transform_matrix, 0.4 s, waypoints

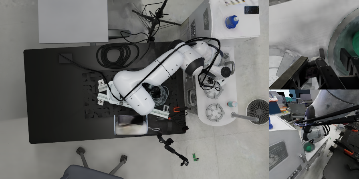R 579 106 12, 0 0 -100, 16 99 0, 32. Camera -58 22 2029, 5 0 -100, 100 -3 5
matrix: -0.987 0.163 -0.002 0.579 0.163 0.987 -0.001 0.106 0.002 -0.001 -1.000 0.012; gripper: 0.032

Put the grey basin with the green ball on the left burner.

matrix: -0.987 0.163 -0.003 0.578 0.163 0.987 -0.002 0.105 0.003 -0.002 -1.000 0.014; gripper: 0.000
